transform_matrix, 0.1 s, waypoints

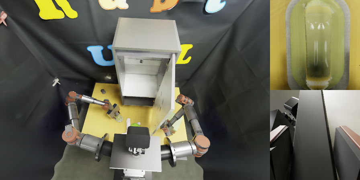R 147 -198 483, -14 50 85, 94 33 -3, 31. L 341 232 72, -18 -29 -94, -86 51 1, 72. Camera -87 17 1396, 51 2 -86, 6 -100 2
right matrix: 0.294 0.945 -0.143 0.147 -0.802 0.326 0.501 -0.198 0.520 -0.032 0.854 0.483; gripper: 0.031
left matrix: -0.473 -0.863 -0.177 0.341 -0.812 0.505 -0.291 0.232 0.341 0.006 -0.940 0.072; gripper: 0.072

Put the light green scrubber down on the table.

right matrix: 0.293 0.945 -0.142 0.147 -0.805 0.324 0.496 -0.198 0.515 -0.031 0.857 0.483; gripper: 0.025
left matrix: -0.473 -0.862 -0.182 0.344 -0.814 0.507 -0.285 0.237 0.338 0.014 -0.941 0.089
